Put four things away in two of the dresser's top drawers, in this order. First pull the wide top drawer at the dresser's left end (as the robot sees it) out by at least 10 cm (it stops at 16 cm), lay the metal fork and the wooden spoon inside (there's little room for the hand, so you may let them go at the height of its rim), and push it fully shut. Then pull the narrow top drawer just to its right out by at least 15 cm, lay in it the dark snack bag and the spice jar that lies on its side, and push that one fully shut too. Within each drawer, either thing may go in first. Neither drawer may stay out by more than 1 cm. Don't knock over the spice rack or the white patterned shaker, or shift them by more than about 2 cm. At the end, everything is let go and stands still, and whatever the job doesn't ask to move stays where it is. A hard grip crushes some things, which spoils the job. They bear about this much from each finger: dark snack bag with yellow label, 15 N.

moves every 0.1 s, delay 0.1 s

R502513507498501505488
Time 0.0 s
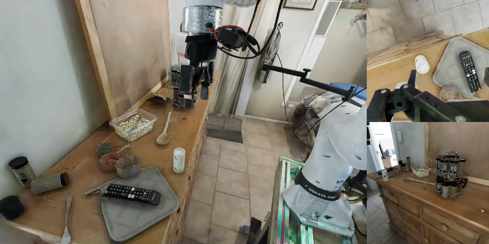C533 R515554358503599484450488414088e632485348

R504526514496502509488
R505529515496502511491
R510534518495502513500
R512535518495502514500
R514538520494502516500
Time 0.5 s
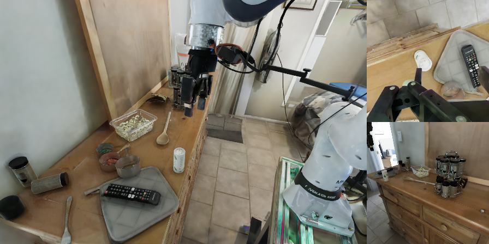C533 R514566363492598480450479416075e636485347

R513530516496501513500
R513531516496501513500
R512532516496502514500
R512536517496502515500
R511530515497501513500
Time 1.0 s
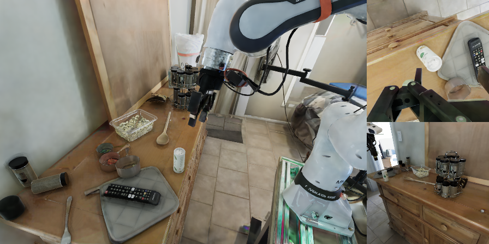C533 R517579370477594475451467419075e642486347

R512531514497501512500
R510532513497501513500
R510536514497501514500
R509529511497501512500
R509531511498501511500
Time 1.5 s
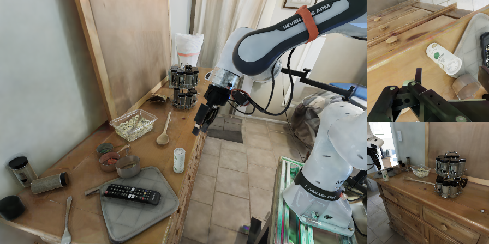C533 R521593376464589472455457422075e643487350

R507533512498501511500
R507539514498501512500
R506534513498501509500
R507537514499501508500
R506538515500501509500
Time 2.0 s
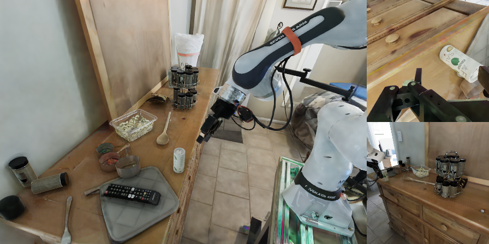C533 R525605381452582469459448425075e641486356

R507542516500501510500
R506536514500500507500
R507538516501500506500
R506539518501500507500
R505542519501501509500
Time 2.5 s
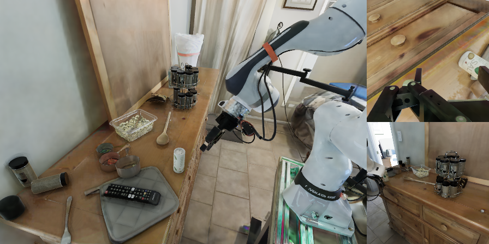C533 R529619384443576469463442427075e631485362

R501535517501500507500
R499538519501500507500
R496541518501500508500
R497546519500500509500
R499541519501500507500
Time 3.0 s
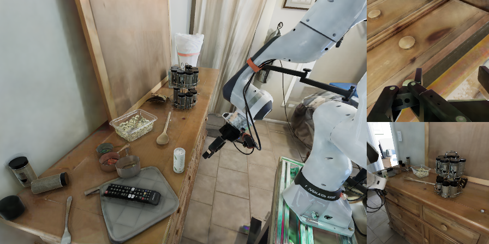C533 R531632387434568468469437429075e613487366

R497544521501501507500
R493546520501502508500
R491550519501502510500
R493545516501501507500
R490546513501500507500
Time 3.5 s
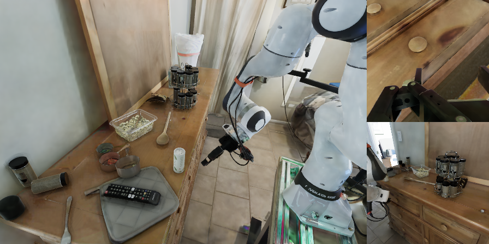C533 R531646391427561469474433431075e590496370

R485543508501500507500
R481539506500501507500
R483535505500501507500e461539521
R485530505500500506500e470535520
R489521506501500505500
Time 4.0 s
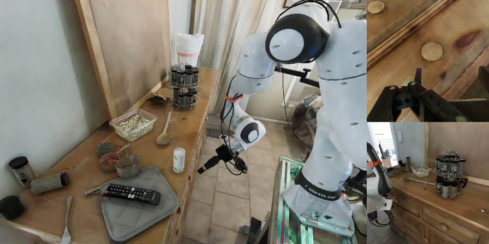C533 R527659391423555468478430432075e573508375

R489516507501501505500
R489511506501501505500
R489509504501501504500
R489509504501501504500
R489509503501501504500
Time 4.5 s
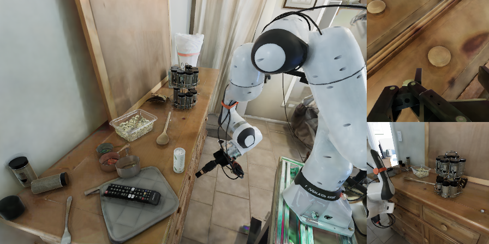C533 R525664391422553468480429432075e568514378

R490509503501501504500
R491509504501501504500
R493506504501501504500
R494504505501501503500
R495502505501502503500
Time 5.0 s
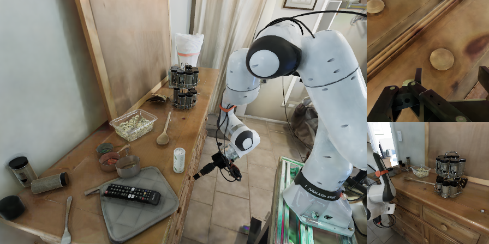C533 R523666391421552468481429432075e566517379

R495500505502502503500
R495499505502501503500
R496499504501501503500
R497500504
R498500503
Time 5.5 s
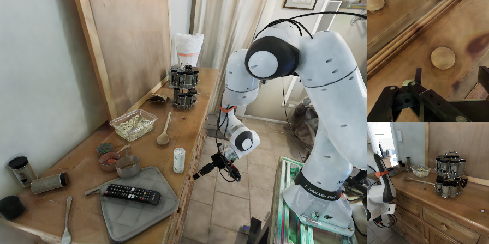C533 R522666392419550469482429432075e565518380

R499501502
hold
hold
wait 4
R490506495
R479512490
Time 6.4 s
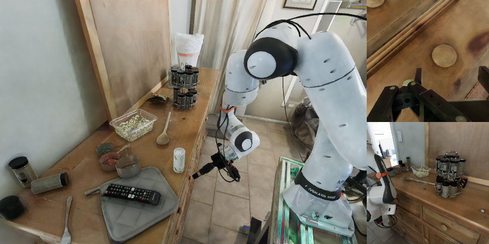C533 R521667392419549469482429432075e565519381

R469519485
R463525482
R469525484501498497500
R475523488501498497500
R481520492501499496500
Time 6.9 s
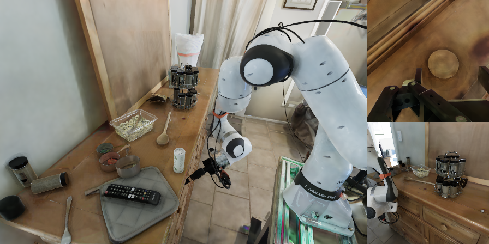C533 R510671387417547469484428432075e561523379

R488514497500500497500
R494510499500500497500
R498506501500500497500
R500504501500500496500
R500503501500501497460
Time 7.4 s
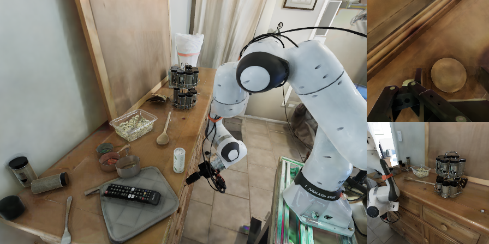C533 R506675385418548469485429432075e558527378

R500503500500501497460
R500502499500500497460
R500501498499500498460
R500499499500500499460
R500499501500500499460
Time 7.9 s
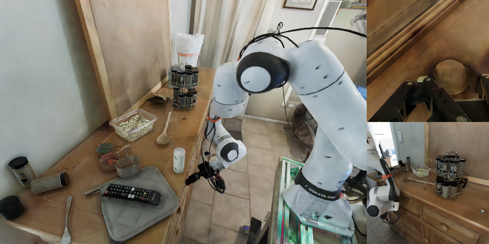C533 R506676385419549469483429432046e558527377

R500499501500500499460
R500499501500500499460
hold
hold
hold
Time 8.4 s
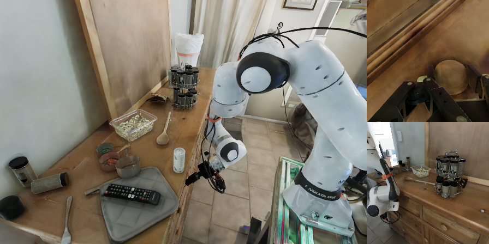C533 R506676385419550469482429432046e558527376

hold
R515499497500499499490
R530499493499498498490
R532499493499498498490
R546499489499497497490
R556498487499497497490
R562498485499496496490
R566498484499496496490
R568498484499496496490
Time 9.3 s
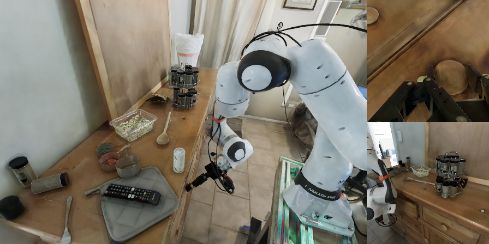C533 R517676383421552467482429432046e559525377

R566498485499496497490
R564497486499497498490
R559497487500497498490
R552497489
R545497491500498499490
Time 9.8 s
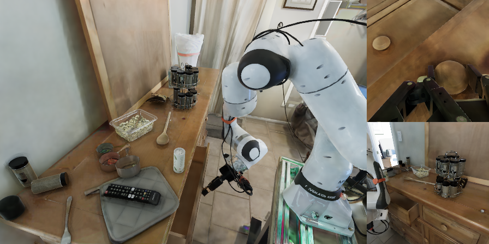C533 R537676377426556463481429432046e560524378

R537497493
R532496494
R528496495500499501490
R526496496
R525496496500499501490
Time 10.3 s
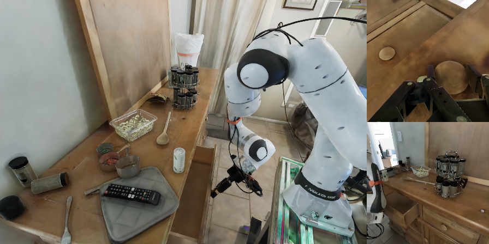C533 R544676376427557462481429432046e561524380

R524496496
R524496497e507501517
R524496497e507501518
R524496497
R524496497
R524496497
R524496497
R524496497
R524496497
R524496497
R524496497
R524496497500499502518
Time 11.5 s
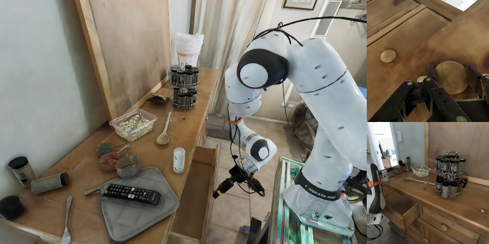C533 R545676375428557461480430432046e561524381

R524496497500499502518
R524496497500499502518
R519496498500500502512
R508495499500500503500
R498495499500500504500
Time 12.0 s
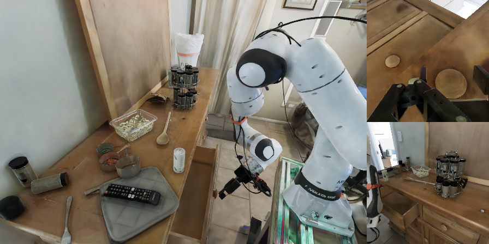C533 R553676375429558461480430432064e562525383

R493496499
R493498498
R495500498
R497501498
R497501498
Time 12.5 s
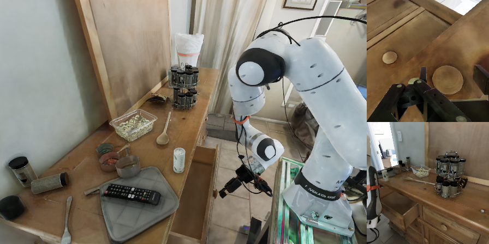C533 R552675375427556461482429432064e563524385

R498501498
R501490509
R505478521
R508458534498502495500
R509441543496506491500
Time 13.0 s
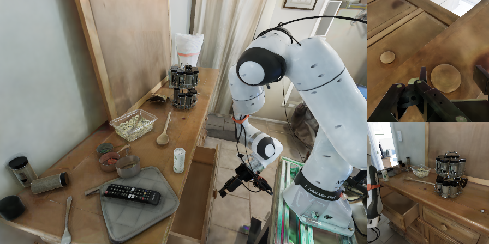C533 R553672378428556459484429432064e567519383

R504428545495510486474
R499420541493512484474
R486422540493514483477
R477427542493515484486
R469436545493516485495
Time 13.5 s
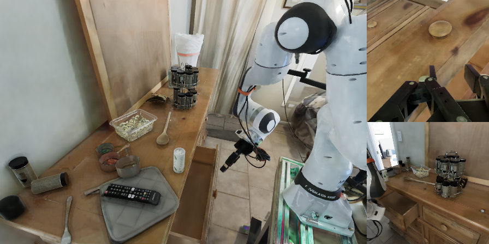C533 R553650397438568461462431439037e588498376

R467444549493516485500
R464450553493516483500
R463455556494517482500
R458457554495518480500
R455459551495519479500
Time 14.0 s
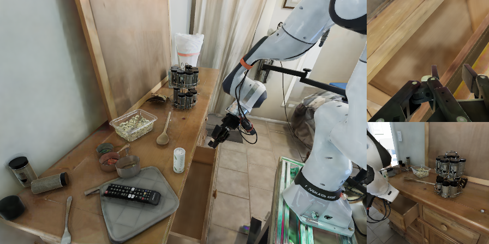C533 R539630415447577464440436452038e606489371

R451460546495520478500
R448462543496520478500
R446465539497521478500
R445468535496521477500
R449475528496519478500
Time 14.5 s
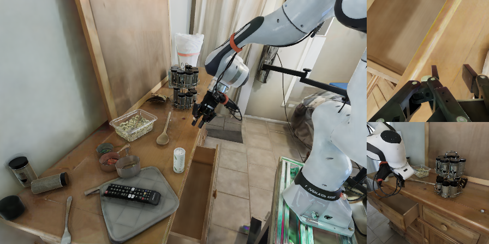C533 R520613429460587471417452471038e604489369

R454481525497518479500e455516500
R460486523498516481500e457517501
R462487522498516482500
R463485523497516482500
R465485523497515483500
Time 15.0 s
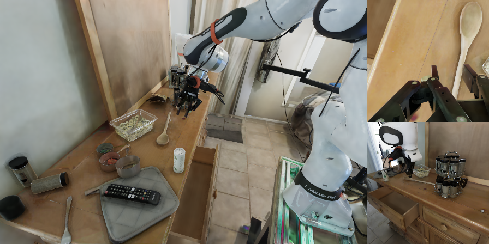C533 R504605434472592474406468487038e593493368

R466492522498514484500
R469500519499512486500
R474506517499511487500
R478509515499509489500
R483507514499508491500
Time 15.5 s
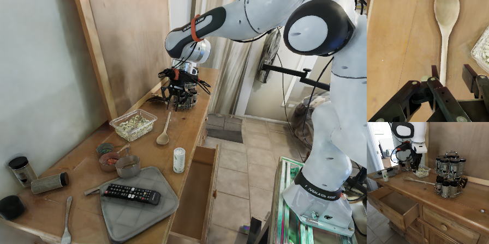C533 R492602438484595475401484501038e580500368

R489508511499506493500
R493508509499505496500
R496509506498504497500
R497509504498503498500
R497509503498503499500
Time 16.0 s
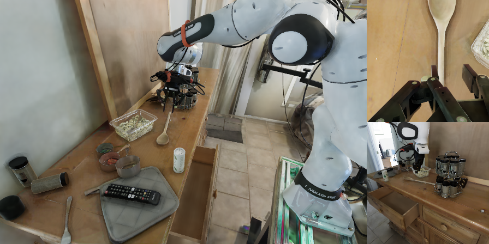C533 R490605439488596476401489503038e574505369

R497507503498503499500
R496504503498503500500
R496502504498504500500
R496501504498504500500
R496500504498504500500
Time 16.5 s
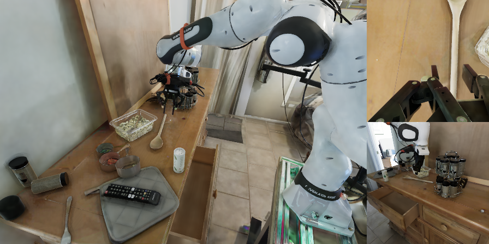C533 R490607439489596476401490503038e573506369

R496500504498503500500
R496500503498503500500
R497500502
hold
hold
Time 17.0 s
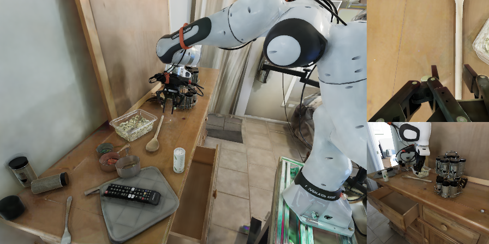C533 R489607440488596475401490507038e573507371

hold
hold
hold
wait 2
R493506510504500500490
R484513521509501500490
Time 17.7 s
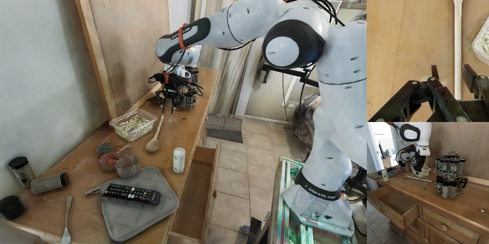C533 R488607440489596475401490507035e571508371

R484513522509501500493
R481522525510501499500
R480527525510501499500
R479528525510501500500
R483529519508501500500
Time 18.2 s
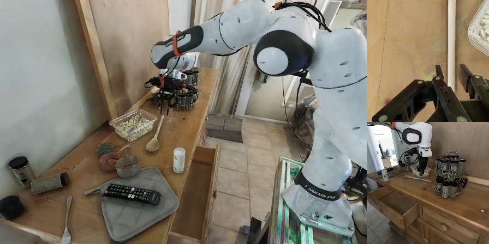C533 R483614447489598484401490507027e567512371

R488526512505500500500
R491521508503500501500
R493516506503500501500
R494510506503500502500
R495508505502500502500
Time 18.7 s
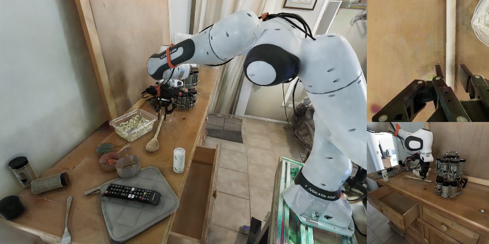C533 R481622448491599487401492507027e563518372

R495508504
R496507505
R496508505503499502500
R495508505503499502500
R495507504503499502500
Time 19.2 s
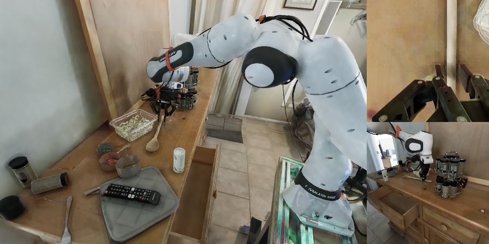C533 R480625448490599487401491508027e562519372

R496505504502499502500
R497503504
R498501505
R497500505502499502500
R497500505502499502500
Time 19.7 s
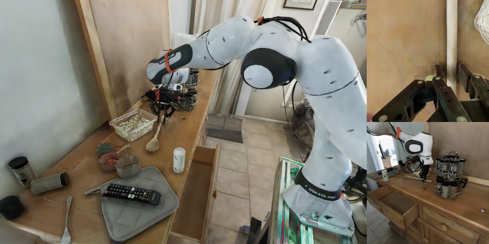C533 R480626448490599487401491509027e561520372

R498500503
R499500502501498501472
R500500501501498500472
R501500500500499500475
R501500500500500500485
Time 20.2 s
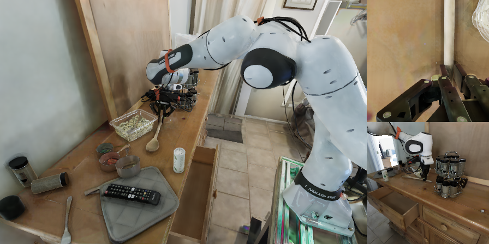C533 R479626449489599488401490507014e562519372

R501500500500500500488
R501500500500500500488
R501500499500500500488
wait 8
R510493498
R519486497
R532481494500501501490
R543477491500502503490
R540478489499501503490
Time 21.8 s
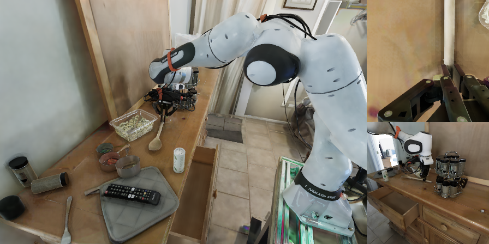C533 R483625450488599489401488508012e564516372

R545483485498502505490
R547489483498504507490
R551493482498505508490
R539494483498504507490
R539493482497504508490
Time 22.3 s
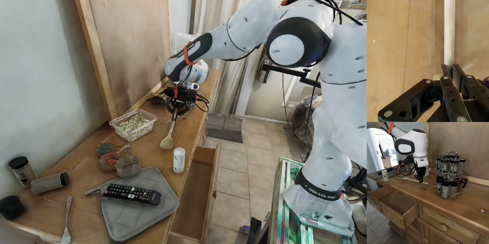C533 R498622448481598489402482512012e574505369

R540492482497504509490
R545493482497505510490
R535492485497504508490
R536492482498504509490
R536491481498504509490
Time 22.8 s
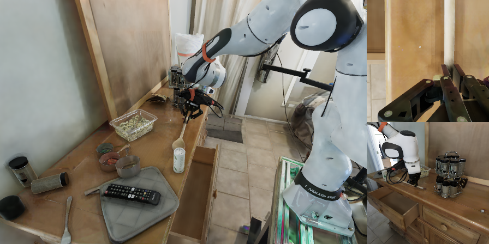C533 R514623444471595488405474518012e587496369

R541492479498505510490
R532491482498504508490
R532490479499503508490
R532489476500503508490
R535490472500504509490
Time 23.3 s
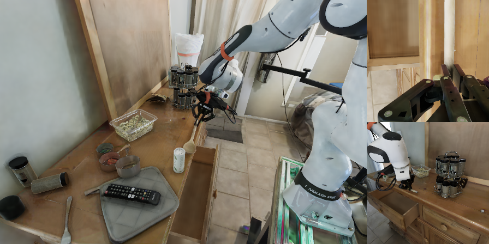C533 R527623439464593490408467522012e601490369

R527491476499503507490
R526490471500502506490
R525490468502501505490
R528491463503501505490
R519491469501502505490
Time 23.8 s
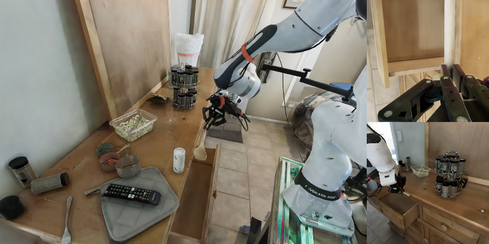C533 R539623430460591494410462523012e618486369

R513502469501502505490e533498497
R510513472501502504490e510500499
R509523475502502502490
R503534483
R494540492
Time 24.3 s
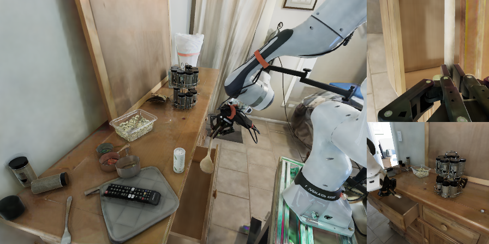C533 R543628417454589496413457524012e623486367

R488546502
R486534512503500498490
R481536518504499497490
R479536519503499498490
R478536516
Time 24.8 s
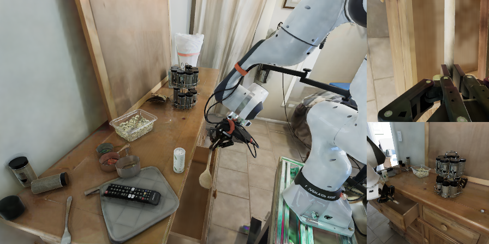C533 R542641414455589496413458525012e602489364

R482529515
R483526513
R483522513
R482519512
R483516512
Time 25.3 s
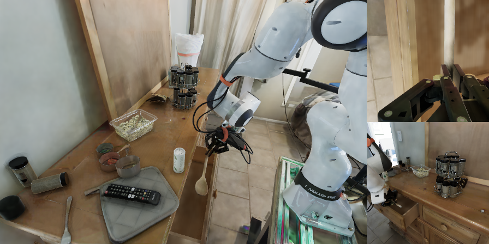C533 R540650415458590496412460524012e586495359

R484514512
R486509512
R486508511
R485507510501501503490
R485508510501500503490
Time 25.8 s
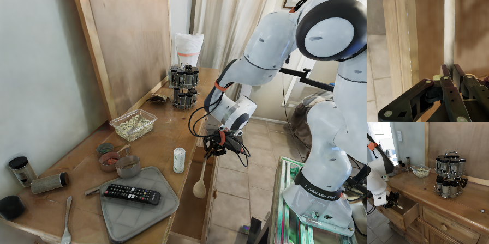C533 R538655415458591497411460524012e579500358

R485508509
R486506510
R487504510
R488501510
R488500509500501503490
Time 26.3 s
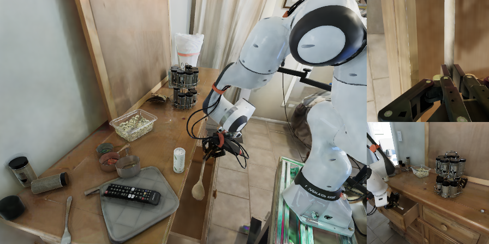C533 R537658415458591497411460523012e576502358

R488499509500501503516
R488499509500500503516
R490499508500500502516
R494500505500500501508
R497501502
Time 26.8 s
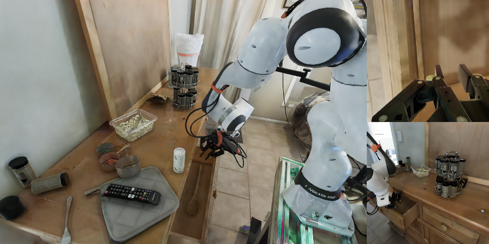C533 R535657418456590498412458524028e575502358

hold
hold
hold
hold
hold
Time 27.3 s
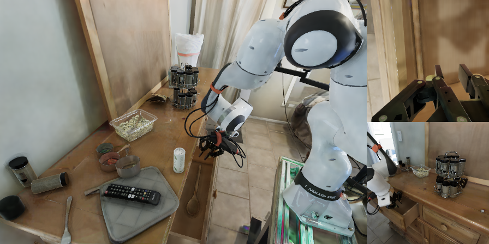C533 R534658418456590497412458523028e576502358

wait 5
R506483500
R512468500
R517445498
R519427492500499501500
R505418476500497502500
R491417461499495503500
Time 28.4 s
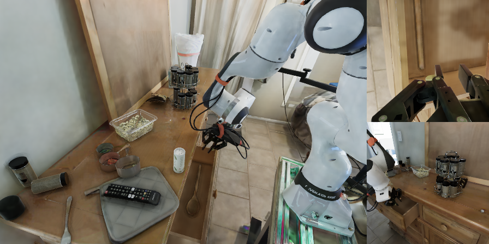C533 R539643422462593500410463521028e591494361

R488440460498496505500
R477447454499494504500e593486515
R469450450500493502500
R462450450502492499500
R459451451503492498500
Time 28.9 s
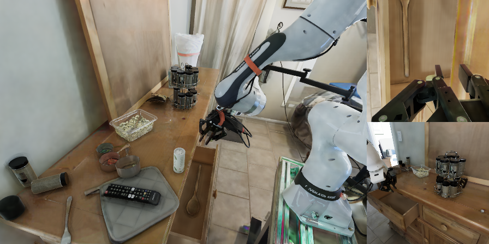C533 R528623407461592496408462513028e620486365

R460454452503492496500
R461457455502492495500
R464462463502493495500
R467468469502493495500
R471474474502494495500
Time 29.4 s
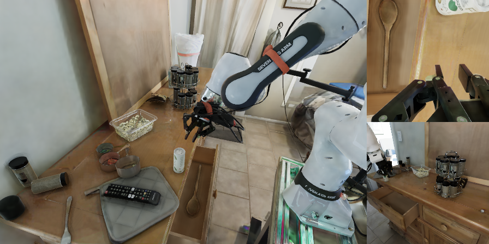C533 R511606389464593496407464502028e626485359

R480483482501496495500
R479485482501496495500
R476487480502495495500
R471486476502494494500
R475490480502495495500
